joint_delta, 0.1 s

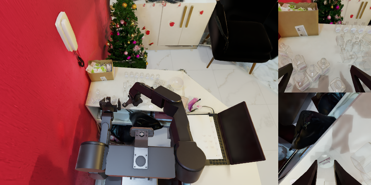R joints -66 -3 88 -46 -29 72 47, 456 47 29, -3 -2 -100, 79 62 -3, 28. L joints -3 -4 0 106 5 0 -32, 451 218 100, 94 -2 -33, -2 -100 0, 100. Camera -93 6 1211, 48 1 -88, 4 -100 1

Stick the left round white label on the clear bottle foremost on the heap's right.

R472586477401355469640496 L500500500500500500500499
